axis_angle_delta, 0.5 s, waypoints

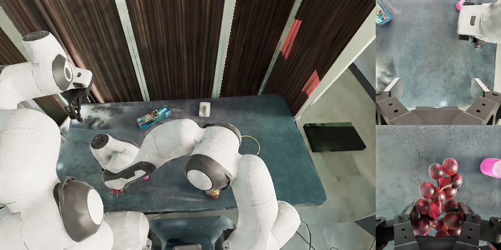R 279 327 107, -1 2 -100, -7 -100 -2, 48. L 418 413 442, 0 -1 -100, -100 -2 0, 85. Camera -113 -12 1111, 57 1 -82, 2 -100 -1

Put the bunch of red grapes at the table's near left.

right position: 0.0 2.9 -7.2; rotation: -0.21 -0.14 0.97 4.6; gripper: 0.8
left position: 0.1 0.0 0.0; rotation: 0.24 0.97 0.04 0.1
